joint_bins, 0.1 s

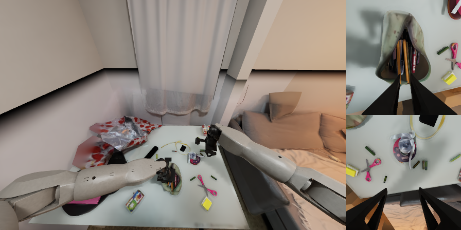R joints -44 -43 59 93 30 -54 88, 575 -195 163, 0 0 -100, 97 -23 0, 72. L joints 53 48 -92 -111 130 22 -57, 421 78 82, 10 -20 -97, -9 -98 19, 21. Torso joints -237. Base. Camera 154 59 813, 79 0 -61, 1 -100 0

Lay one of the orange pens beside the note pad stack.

128 128 128 128 128 128 128 209 128 129 128 129 130 128 128 60 128 128 128 128
